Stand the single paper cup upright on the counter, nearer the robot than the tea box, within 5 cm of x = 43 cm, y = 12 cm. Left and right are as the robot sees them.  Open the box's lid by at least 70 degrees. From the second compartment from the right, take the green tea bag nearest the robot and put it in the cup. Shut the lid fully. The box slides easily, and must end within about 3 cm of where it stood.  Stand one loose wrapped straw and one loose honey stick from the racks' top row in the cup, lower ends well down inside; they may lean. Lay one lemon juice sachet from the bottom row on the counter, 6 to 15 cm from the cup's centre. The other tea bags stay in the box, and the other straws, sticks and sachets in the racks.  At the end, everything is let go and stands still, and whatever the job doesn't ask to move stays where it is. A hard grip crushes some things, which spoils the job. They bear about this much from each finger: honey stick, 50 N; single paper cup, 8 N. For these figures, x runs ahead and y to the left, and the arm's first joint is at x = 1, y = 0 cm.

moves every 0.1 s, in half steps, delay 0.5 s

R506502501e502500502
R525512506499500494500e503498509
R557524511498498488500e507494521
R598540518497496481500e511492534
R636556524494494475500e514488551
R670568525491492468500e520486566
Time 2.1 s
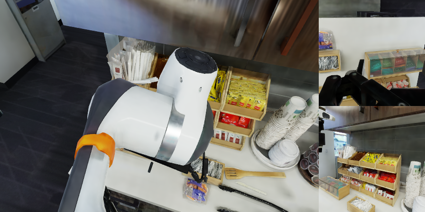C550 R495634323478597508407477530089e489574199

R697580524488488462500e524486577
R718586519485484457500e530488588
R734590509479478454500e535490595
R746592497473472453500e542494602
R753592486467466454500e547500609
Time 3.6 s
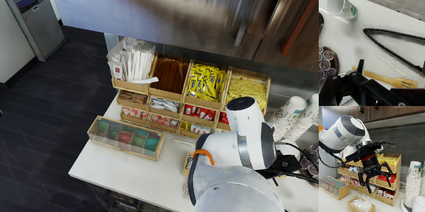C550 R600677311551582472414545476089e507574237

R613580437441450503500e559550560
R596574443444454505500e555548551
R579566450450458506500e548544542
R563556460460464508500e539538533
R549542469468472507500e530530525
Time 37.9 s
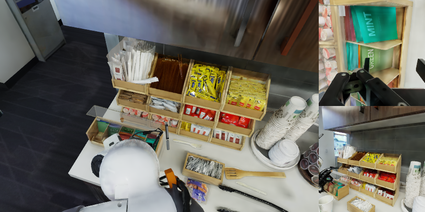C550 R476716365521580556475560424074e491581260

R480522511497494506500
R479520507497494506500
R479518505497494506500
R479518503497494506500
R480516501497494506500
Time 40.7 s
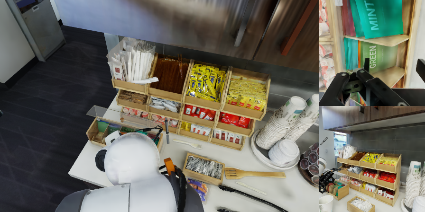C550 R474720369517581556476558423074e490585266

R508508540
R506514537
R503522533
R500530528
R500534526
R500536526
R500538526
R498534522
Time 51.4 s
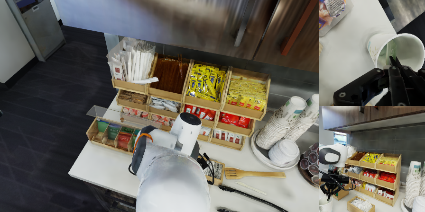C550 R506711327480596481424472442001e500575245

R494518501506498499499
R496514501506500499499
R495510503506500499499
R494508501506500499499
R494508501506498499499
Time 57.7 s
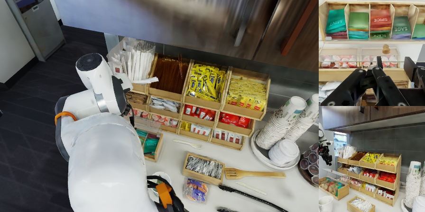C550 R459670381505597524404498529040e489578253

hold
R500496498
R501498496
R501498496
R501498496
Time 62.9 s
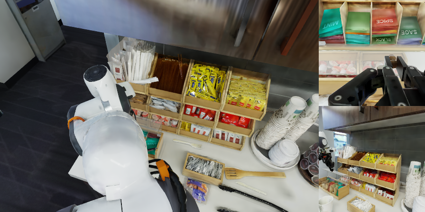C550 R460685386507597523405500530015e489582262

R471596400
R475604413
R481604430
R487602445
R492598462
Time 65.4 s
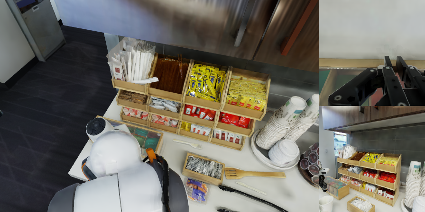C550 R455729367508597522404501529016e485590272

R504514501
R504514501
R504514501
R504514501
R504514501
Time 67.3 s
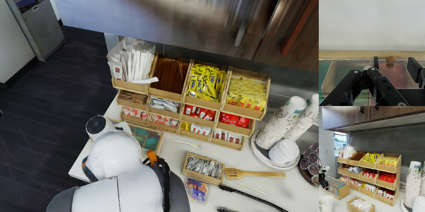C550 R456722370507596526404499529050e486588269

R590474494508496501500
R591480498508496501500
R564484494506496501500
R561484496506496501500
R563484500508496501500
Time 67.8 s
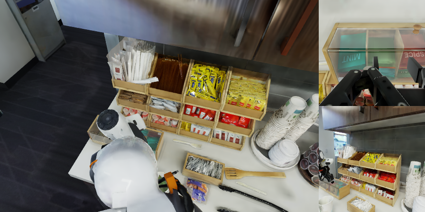C550 R474705370510594534405500530050e491580257

R576484504508496501500
R559486499506496501500
R562488502506496501500
R564490506508496501500
R575490512510496502500
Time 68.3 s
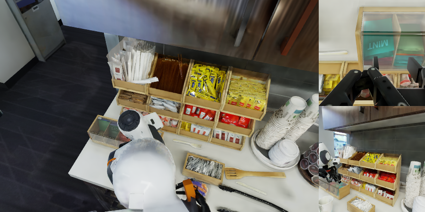C550 R489704373511592538405499530050e495579256

R558492507508496501500
R563492512506496501500
R564492516506496501500
R569490523508496501500
R570496530508496501500
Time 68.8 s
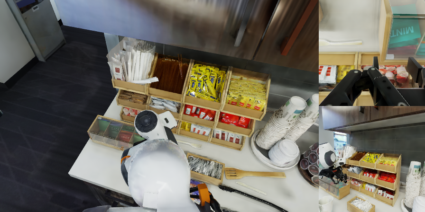C550 R504703376511590542404498529050e499580257

R562500530506496501500
R550504530
R530502525
R522500524
R517498521
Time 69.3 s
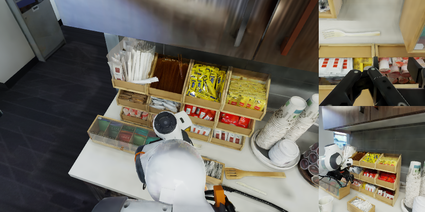C550 R519703379512588545404498529050e503581259

R515496519
R514496516
R512496514
R510494512
R510494512
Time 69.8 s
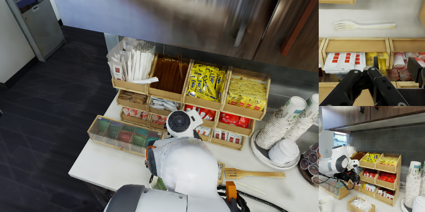C550 R527705383512588546404498528050e507584262

R510494512
R505492509
R501490504
R498490502
R496488501
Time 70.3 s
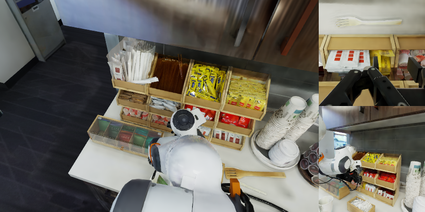C550 R530706386511588546404498528050e509586265

R494488499
R494488499
R496488499
R498490498
R501490496
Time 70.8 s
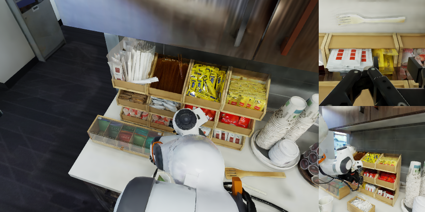C550 R532707387511588546404498528050e510587265

R501492494
R499494494
R497496493
R497500493
R497502493
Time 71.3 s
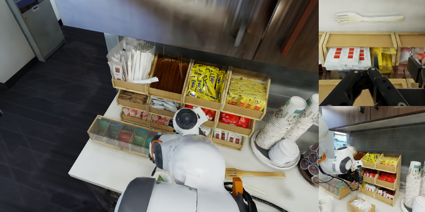C550 R531706387510588547404497527050e511587265

R499502494
R499502496
hold
hold
hold
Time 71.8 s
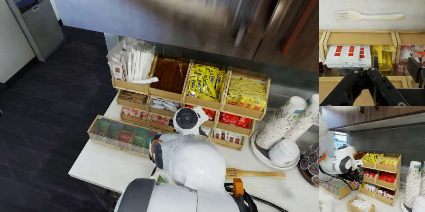C550 R531705387510588547404497527050e511586265

hold
R499522516
R501544531
R501562543
R503576555
R507578558
R509572558
R510562552
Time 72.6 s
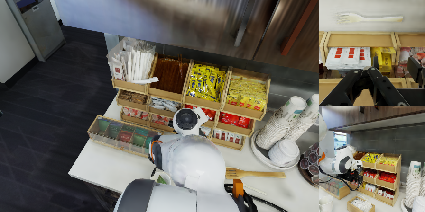C550 R531706386510588547404497527050e511587265

R510554548
R508538540
R507526532
R506516525
R505512521
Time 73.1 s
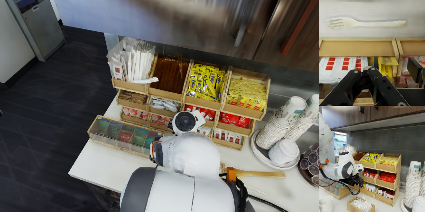C550 R531716391509588546404496527050e512592272

R505512519502502498460
R503512519502502498460
R501512516502500498460
R500510512502500500463
R501506506500500500472
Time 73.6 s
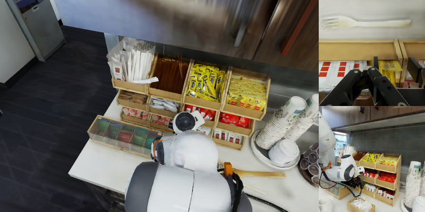C550 R531720394509588546404496527050e512597277

R502504502500500500475
R502502498500500500476
R501502496498500500476
R501502494
R501502494
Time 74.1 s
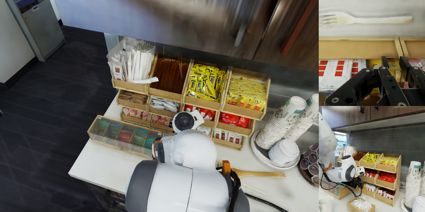C550 R532721397510587548404496527024e512598278

R501502494
R501502494
R501502494
R501502494
R498480489
R497458483
R494436477
R491414468
R486396451
R480388434
R474388413
R468388396
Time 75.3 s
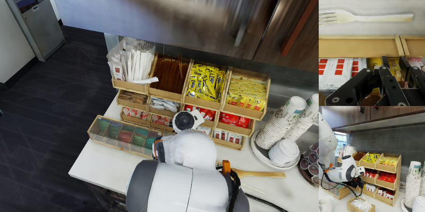C550 R532720397511587547404497527024e512597276

R464392383
R465392379
R473420403
R483446428
R491472454
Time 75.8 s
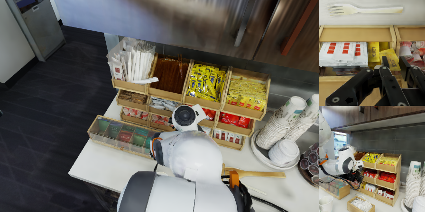C550 R530704390511587548404496528023e510587266

R495486471
R497492483
R496490487
R497486491
R497488493
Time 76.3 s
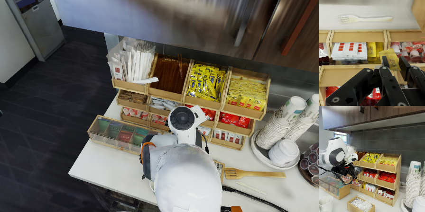C550 R526692378511587547404496528023e505578251

R499490494
R499496496
hold
hold
R502504502
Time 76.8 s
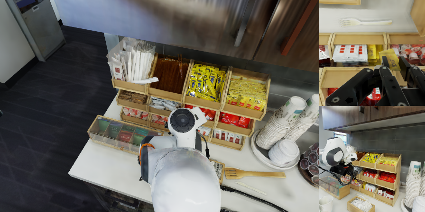C550 R525691375510588547404496527023e504577249

R501502504
R501502504
R501502504
R501502504
R501502504
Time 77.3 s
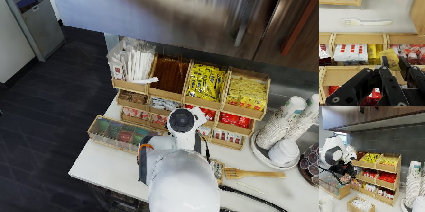C550 R525690374510588547404497527023e503576248

R501502504
R499502504
R499502504
R499502504
R499502504
R501500504
R501500504
R501498504
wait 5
R474502484489500502490
R447502467477498506490
R431500461470498507490
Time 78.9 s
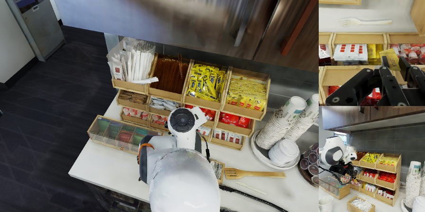C550 R525690375510588547404497527023e503576248

R419492452467498507490
R416486446465498506490
R424488445467498507490
R424488445467500507490
R422490443464500508490
R427492448467502507490
R425494447465502506490
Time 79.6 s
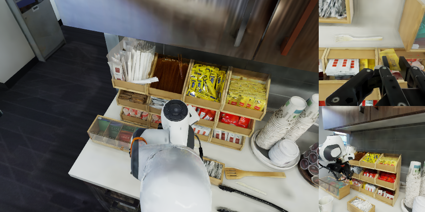C550 R514692369506595531404497526023e501576247

R424498445462502508490
R433502453467504507490
R434516455462504508490
R435530453458504509490
R450530468467504507490
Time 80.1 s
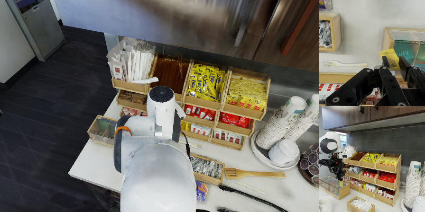C550 R500692359500600508403498524023e498575246

R456544471464504508490
R461556467460504508490
R470548473467504507490
R476560476465504506490
R478568474461504506490
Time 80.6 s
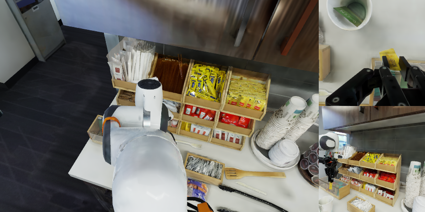C550 R487694349495599484403499523023e498577251

R483562477465504504490
R485572479465504504490
R487578478465504504490
R491570480469502501490
R498576488478502498490
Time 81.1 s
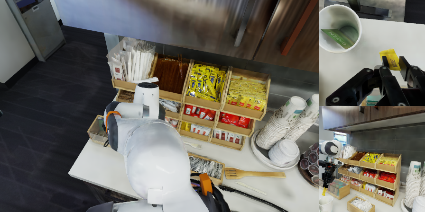C550 R482704342490592463403498523023e501583262

R503574494486502496490
R509556497491502492490
R513544506504502490490
R516536517514502486490
R516532525527502484490
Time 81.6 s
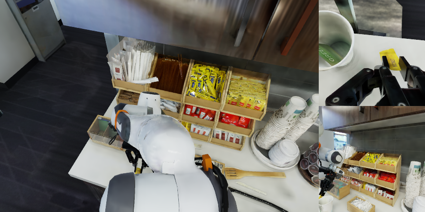C550 R479717336484582446403496523023e505592274

R518532525533502481490
R518528517529502482490
R517528509527502482490
R517526505527502482490
R519528505527502484490
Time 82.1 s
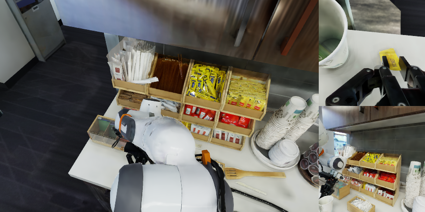C550 R479725338483582446403495524023e506597279

R518524501523502483490
R518524499523502485490
R518524499523502483490
R519522497521502485490
R517516493516502486490
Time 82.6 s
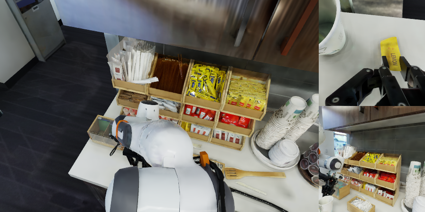C550 R479729342486590459403496523024e505594276

R516512490512500490490
R516508488508500489490
R516508488506502491490
R516508488506502491490
R512506490503502492490
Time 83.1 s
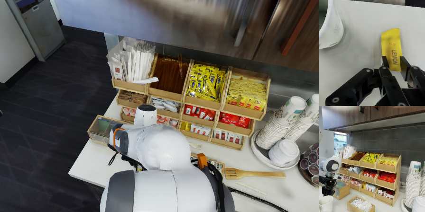C550 R479732343489594468403497524024e504592274

R509504491503500494490
R505502495
hold
hold
hold
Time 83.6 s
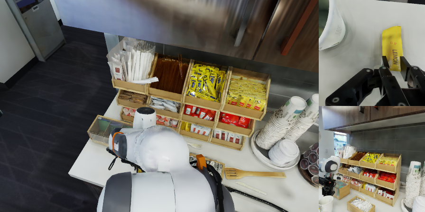C550 R481733343492595471403499524024e503591273

R497498504
R497498504
R497498504500500500514
R497498504500500500514
R497496504500500500514
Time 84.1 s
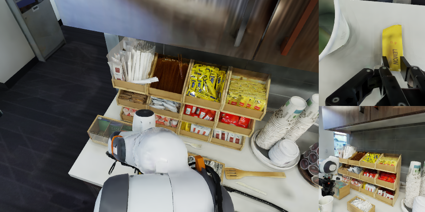C550 R482733342493596472403500524023e503590272

R497496504500500500507
R499464508506500499500
R498434512512502498500
R501398518523502498481
R501374516529502497481
R507358519537502496484
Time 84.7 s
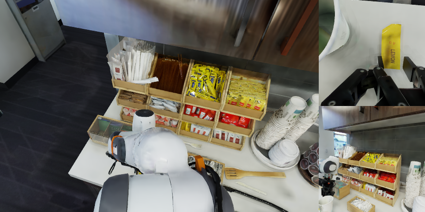C550 R482733342493596472403500524037e502589271

R513350520541502496494
R526352526545504495500
R536358530547502495500
R547368538547500495500
R554376543547500495500
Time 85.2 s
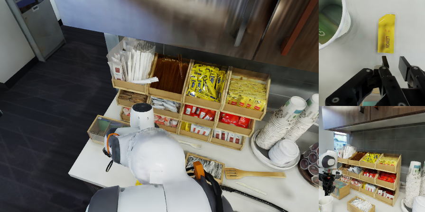C550 R482718348496599485403500524018e500583262

R563384551547500495500
R568388556548500493500
R571392560548500493500
R573396562548498493500
R575398565546498493500
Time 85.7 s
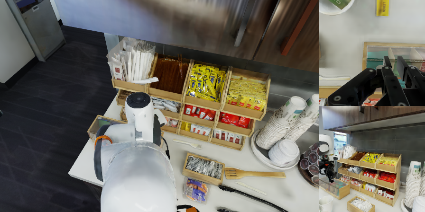C550 R487694358500599513403497526018e495574244

R575398565546498491500
R574400569544500491500
R574400571544500491500
R565420573536498492500
R557440574525498494500
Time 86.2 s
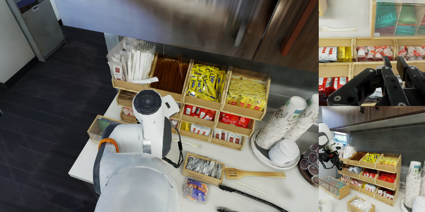C550 R500670373505588547404492525018e493572234

R545460574517498495500
R534480564509498495500
R529494561505496497500
R525500557
R522502554
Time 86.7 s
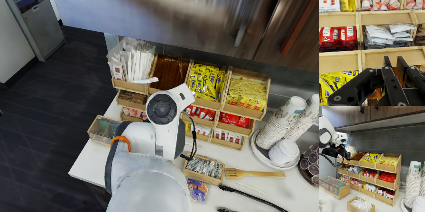C550 R511651385509571569404489524018e494572234

R520502550
R519502544
R520504540
R521504536
R519506535
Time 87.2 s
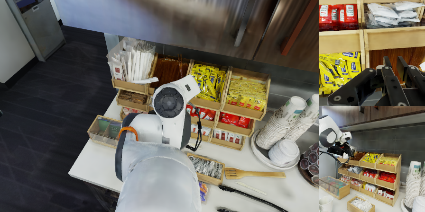C550 R515648393509568573403488523018e497573239

R519506533
R516506527
R515508521
R514508514
R512508512
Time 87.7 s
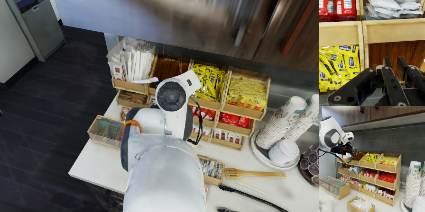C550 R516647398509567573403489522018e498574243

R513508510
R513508508
R511508508
R509506506
R503504505
